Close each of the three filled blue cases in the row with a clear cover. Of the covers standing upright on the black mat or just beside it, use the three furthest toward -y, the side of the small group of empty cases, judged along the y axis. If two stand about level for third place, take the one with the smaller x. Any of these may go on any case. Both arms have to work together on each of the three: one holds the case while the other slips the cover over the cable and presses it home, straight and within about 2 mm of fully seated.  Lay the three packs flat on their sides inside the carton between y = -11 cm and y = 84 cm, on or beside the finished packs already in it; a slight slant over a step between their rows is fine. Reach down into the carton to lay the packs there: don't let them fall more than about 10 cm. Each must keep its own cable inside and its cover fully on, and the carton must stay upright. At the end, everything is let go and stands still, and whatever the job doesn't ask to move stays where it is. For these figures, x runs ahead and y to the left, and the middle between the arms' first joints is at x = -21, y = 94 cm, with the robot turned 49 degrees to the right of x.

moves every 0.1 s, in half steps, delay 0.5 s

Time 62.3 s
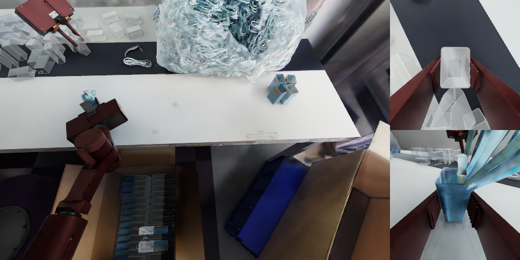C565 R408616334446531579582500557030e450550193 L376612407545587479457500410029e257551391

R491478497 L526424431500516500490
R487484496 L534436411501518499490
R484490493 L535444401501520499490
R486494495 L536450397500522500490e552494486
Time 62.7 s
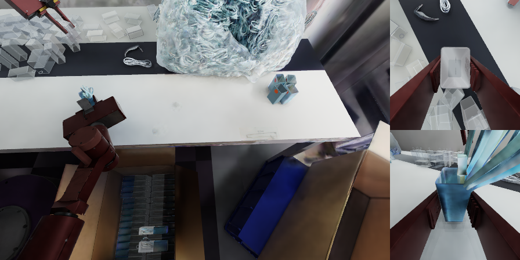C565 R408613334446531578582500557030e451548192 L376596407545587478457500410029e258545393

R487496496 L538456395500522500490e559494481
R490496496 L539464391500522500490
R493498496 L537470390500520500490
R496500499 L539476388500520500490
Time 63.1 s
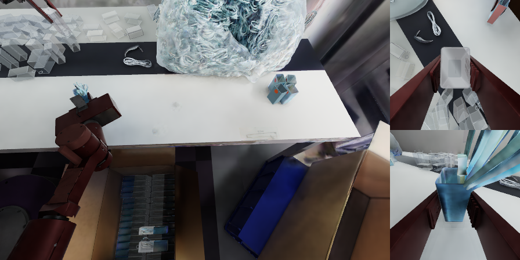C565 R406609333446531579582499557030e452545191 L380581395543586475450500414030e263539394

L540484387500520500490
L539490388500520500490
L537492390500520500490
L534494405500516500490e555504461
